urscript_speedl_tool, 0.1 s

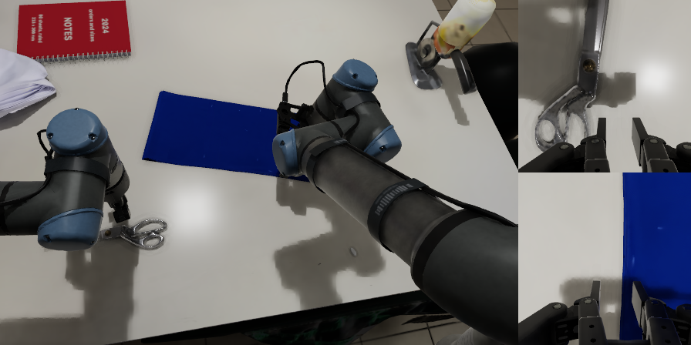R 170 798 398, -27 95 -18, 9 21 97, 30. L -199 785 280, 0 100 0, -42 0 91, 24. Camera 851, 12 90 43, 99 -13 0

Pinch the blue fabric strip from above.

speedl(in_tool([-0.014, 0.023, 0.041, 0.00, 0.00, 0.00]), a=5) # right
rq_move(168) # right
speedl(in_tool([-0.095, -0.080, 0.054, 0.01, 0.00, 0.31]), a=5) # left
rq_move(184) # left
